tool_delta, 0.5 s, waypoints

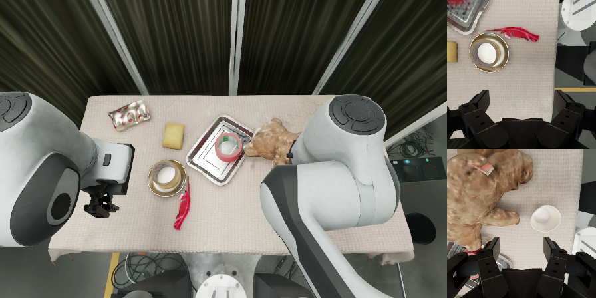R 174 593 165, 2 100 2, 0 2 -100, 58. L -254 552 128, -1 100 -3, -2 -3 -100, 85. Camera 838, -1 92 38, 100 1 0

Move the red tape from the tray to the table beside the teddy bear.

R352386625499498501501
